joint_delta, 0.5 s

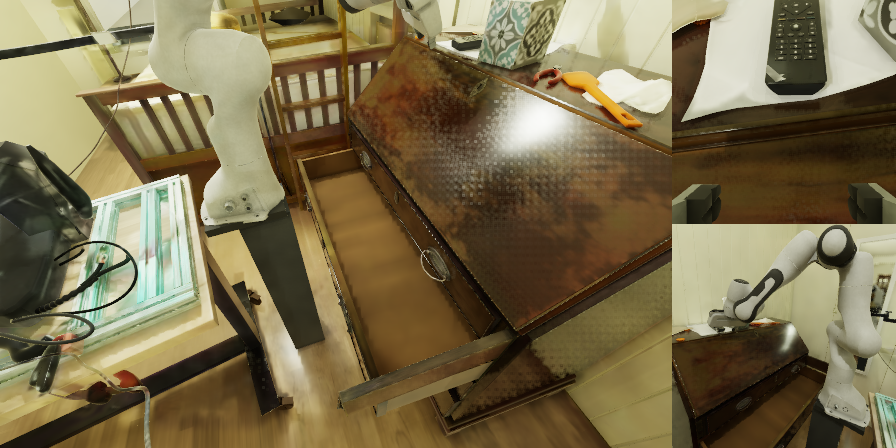R joints 48 8 -30 -130 -11 162 82, 580 191 560, 44 2 -90, -12 -99 -8, 73. Camera 64 -644 772, 15 70 -70, 95 -30 -9

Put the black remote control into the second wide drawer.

R496551470631471426506501
